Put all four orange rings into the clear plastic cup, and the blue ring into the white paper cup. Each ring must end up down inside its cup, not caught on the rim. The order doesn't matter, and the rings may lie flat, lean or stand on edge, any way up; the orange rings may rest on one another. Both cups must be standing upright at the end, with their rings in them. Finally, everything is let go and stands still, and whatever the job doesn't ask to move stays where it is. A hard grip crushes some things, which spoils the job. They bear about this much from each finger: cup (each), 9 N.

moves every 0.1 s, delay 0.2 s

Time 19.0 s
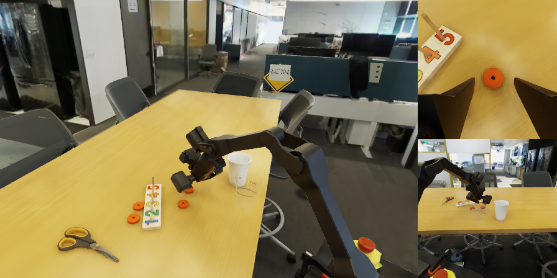C525 R487633430462583542574500567058

R499503502
R499505502
R498504501
R498504501
R498504501
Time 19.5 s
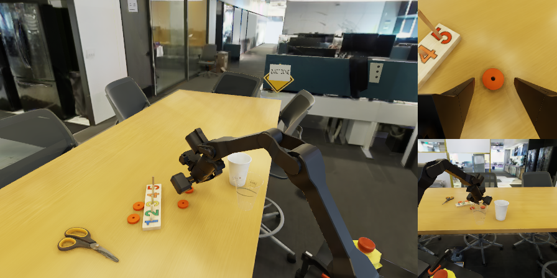C525 R487635431462583542575500567058

R499503501
R499503500
R499503501
R499505502
R498505501
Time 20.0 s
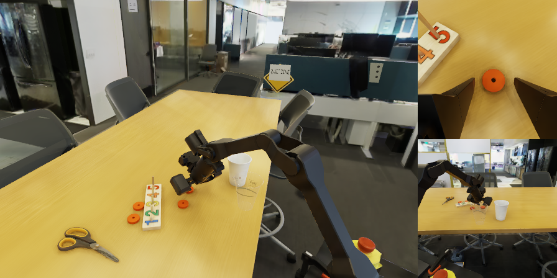C525 R487637432462583542575500567058

R499504501
R498503501
R499503500
R499501500500500501494
R499501500500500500494
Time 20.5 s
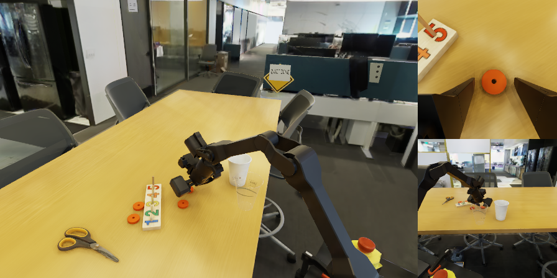C525 R486639432462583542575500567058

R500500500500500500489
R499499500500499500489
R500500499500499500489
R500500500500500500489
R500501500500500500489
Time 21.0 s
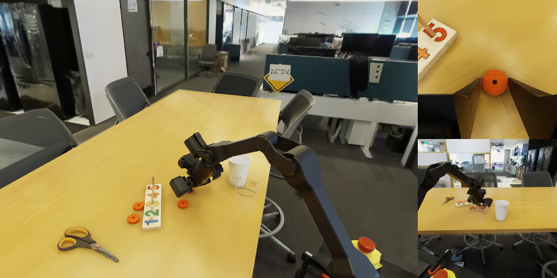C525 R486639432462583542574500567037

R500500500500500500489
R500500500500500500489
R500501500500500500489
R500499500500500500494
R500500500500500500494
